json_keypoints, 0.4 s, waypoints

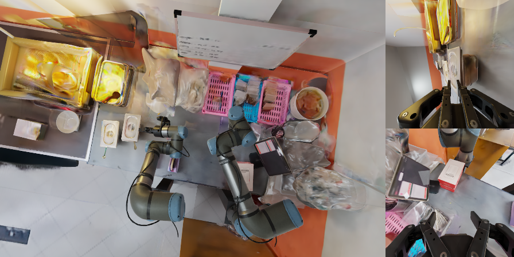R 502 -151 237, -43 -25 -87, -51 86 1, 88. L 476 449 147, -7 91 -40, -5 -41 -91, 18. Camera 469 109 1449, 5 1 -100, 16 -99 0
{"right": {"points": [553.2, -120.9, 340.7, 529.1, -197.0, 236.2, 474.1, -104.5, 236.9]}, "left": {"points": [484.1, 339.7, 194.9, 474.5, 441.5, 129.3, 476.5, 456.9, 163.9]}}

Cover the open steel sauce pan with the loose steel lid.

{"right": {"points": [553.1, -121.2, 340.6, 529.1, -197.2, 236.0, 474.1, -104.7, 236.7]}, "left": {"points": [485.3, 331.0, 272.6, 474.4, 421.5, 181.6, 479.2, 459.6, 267.3]}}
